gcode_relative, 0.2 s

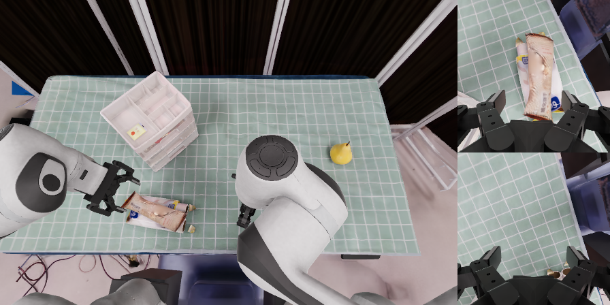R 297 -59 235, 0 -1 -100, -96 29 0, 85. L 295 280 170, -11 -41 -91, -96 29 -2, 72. Camera 178 -7 869, 36 2 -93, 8 -100 1

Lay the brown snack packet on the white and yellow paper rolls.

T1 G91 G1 X0.0 Y0.0 Z0.0 A0.0 B0.0 C0.0 S84.5
T2 G91 G1 X-0.3 Y-0.3 Z4.3 A0.0 B0.0 C0.0 S72.2
